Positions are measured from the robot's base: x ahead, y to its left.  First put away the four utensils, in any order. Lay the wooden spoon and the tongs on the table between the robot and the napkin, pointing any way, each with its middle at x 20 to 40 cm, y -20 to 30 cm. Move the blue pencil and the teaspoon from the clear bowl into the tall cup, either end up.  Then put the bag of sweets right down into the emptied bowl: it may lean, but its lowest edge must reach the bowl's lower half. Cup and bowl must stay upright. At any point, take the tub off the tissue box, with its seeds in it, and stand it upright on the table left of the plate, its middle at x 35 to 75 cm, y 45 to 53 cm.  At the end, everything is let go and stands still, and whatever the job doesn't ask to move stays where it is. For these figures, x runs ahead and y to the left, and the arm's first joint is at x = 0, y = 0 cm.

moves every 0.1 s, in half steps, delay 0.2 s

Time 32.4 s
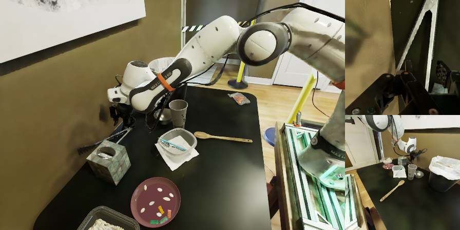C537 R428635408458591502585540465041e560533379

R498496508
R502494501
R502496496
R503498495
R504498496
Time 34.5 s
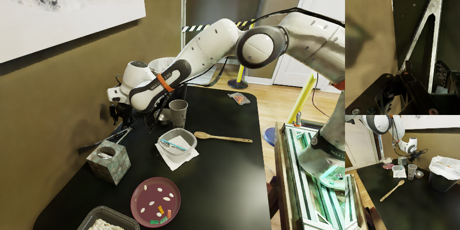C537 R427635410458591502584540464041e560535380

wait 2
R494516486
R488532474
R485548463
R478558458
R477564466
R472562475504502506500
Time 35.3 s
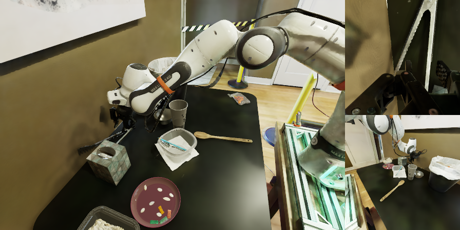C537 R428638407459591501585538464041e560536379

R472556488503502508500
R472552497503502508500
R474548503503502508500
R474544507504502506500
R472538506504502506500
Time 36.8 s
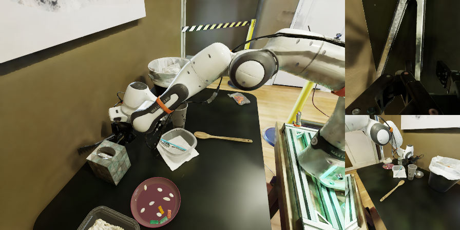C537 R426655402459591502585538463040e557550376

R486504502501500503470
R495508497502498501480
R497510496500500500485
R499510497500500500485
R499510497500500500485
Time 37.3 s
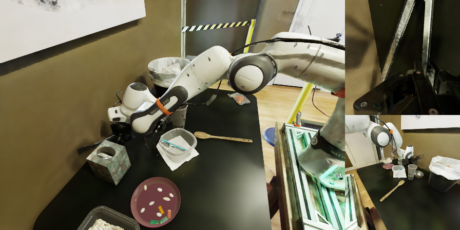C537 R424655403457590503584541463015e557552375

R500510496
R500510496
R500510496
R500510496
R502482496
R503454495
R505424494
R508396493
R517368493
R526352493
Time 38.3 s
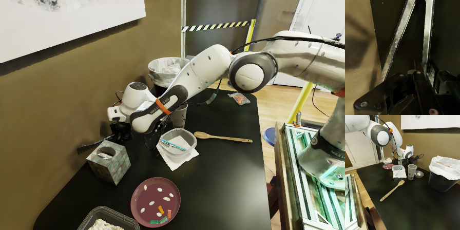C537 R424653402457590503584541464015e557549375

R542342492
R554340491
R564344487
R569350483
R561392481496500496490
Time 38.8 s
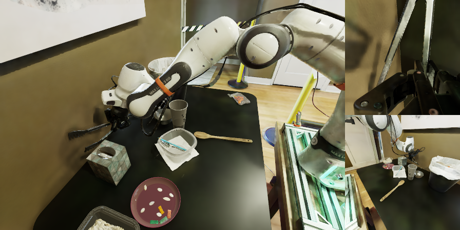C537 R424630401456590504583543464014e559531375

R551430483496498496490
R538462486
R529480487
R521482490
R513476491
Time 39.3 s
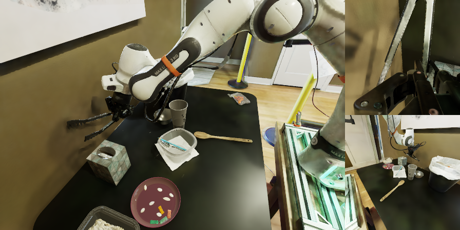C537 R430616400458590504584541464014e565516375

R509472496
R505476498
R503486499
hold
R498504499
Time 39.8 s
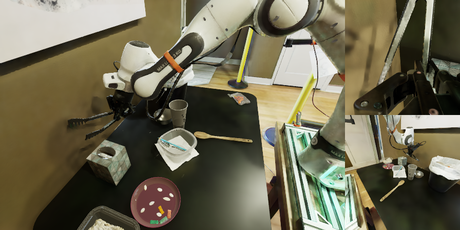C537 R432613399458591503584540463014e567513375

R496506498
R496504500
R495502502
R495502502
R495502502
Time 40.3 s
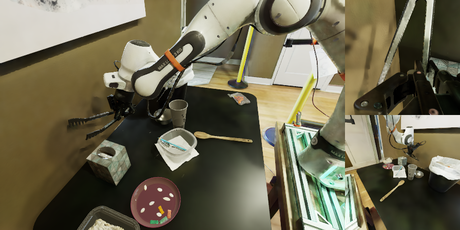C537 R433613399458591502584540464014e567512375

R495502502
R495502502
R495502502
R495502502
R495502502
R495502502
R495502502
R495500502
R495500502
R495498502
hold
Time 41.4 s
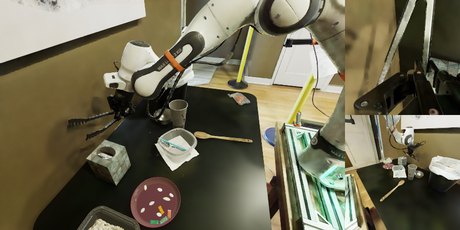C537 R433614399458591502584540464014e567513375

hold
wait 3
R527494478500500496490
R553486457502498492490
R595478426503494486490
R631466407504494482490
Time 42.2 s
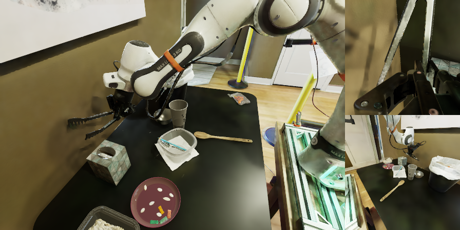C537 R432614399458591502584540464014e567512375

R664460396506494479490
R684460395507494477490
R698468398507496477490
R706476404508496475490
R710486410510496476490
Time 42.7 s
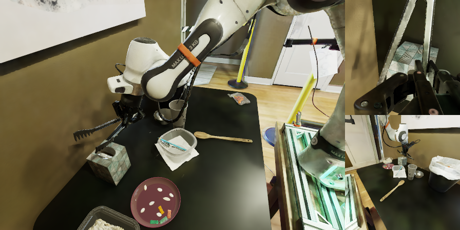C537 R448611381466594500590532471014e575498368

R708492414510496476490
R707496416510496476490
R704498418510496476490
R703498420512496477490
R701496424512496477490
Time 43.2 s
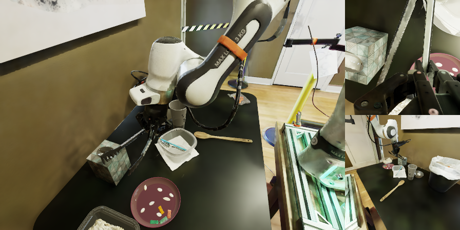C537 R478611362479598500595521477014e590483359

R698496425512496477490
R698498426511496479490
R692512428510498480490
R687526430510498480490
R670560442511500483490
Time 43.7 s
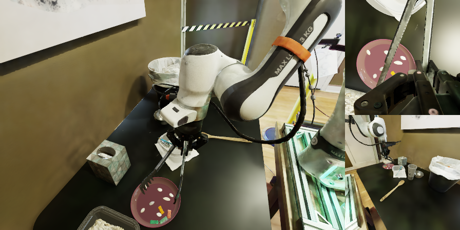C537 R509614345492600502598508485014e603475350

R651588452509500487490
R614618472508502493490
R585644482505504498490
R559646489
R544642488499506497490
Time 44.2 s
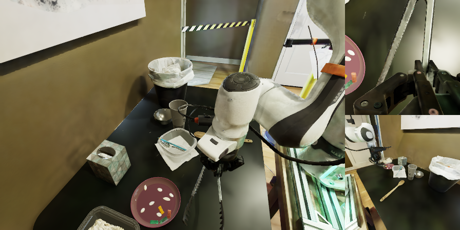C537 R535628333501600507599500489014e606474346

R529616492497506496490
R509588496
R496562498
R493546501
R496534503
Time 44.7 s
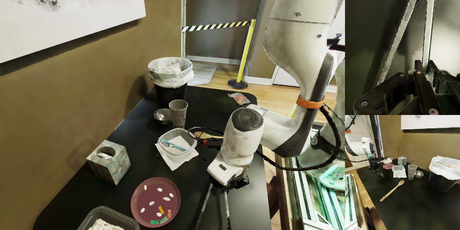C537 R542650331502600506599498488014e586484348

R499528502
R503518504
R504510504
R504504504
R504500504
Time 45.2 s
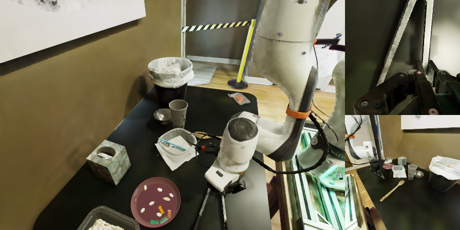C537 R541656331502600506599499488013e579489346

R506500505504502502523
R506500505502502501523
R505498503502502501523
R504498500500502500514
R504498500500500500505
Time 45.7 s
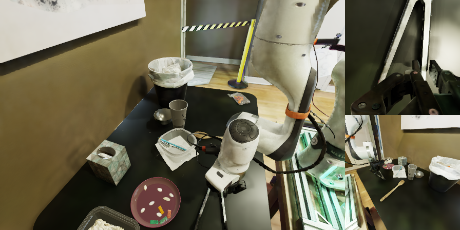C537 R541657332501600507599499487026e579490345

hold
hold
hold
hold
hold
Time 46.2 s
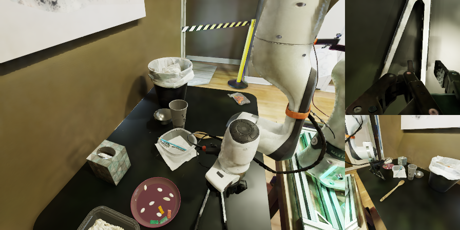C537 R541657332501600507599500487036e579490345

hold
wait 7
R499466502
R499436502
R488398516501512498500
R475368537504524496500
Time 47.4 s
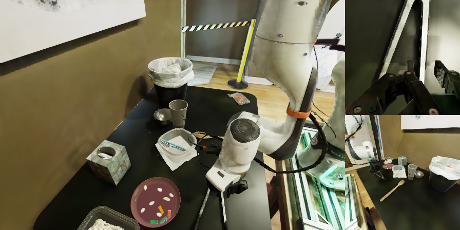C537 R541655331501600507599500486036e581488345

R455360567505542494500
R442366585508554493500
R430386595506564492500
R419404591504568491500
R406432590503572490500
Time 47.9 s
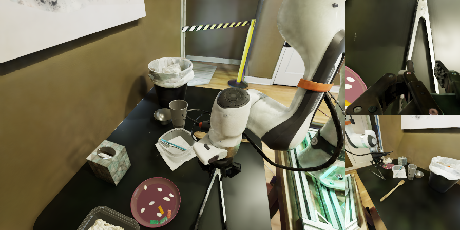C537 R533634340504600508593500462036e597477350

R396454587501576489500
R388480590499578488500
R383500591498580490500
R376522592496580489500
R372536595497580487500
